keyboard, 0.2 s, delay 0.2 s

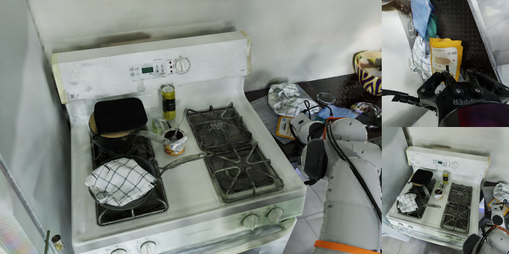R 510 1000 1038, 15 71 69, -15 70 -69, 40. Camera 1039, 1 68 74, 100 -1 0

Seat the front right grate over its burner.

> a13 r53 s9 k1 e7 j4 x1
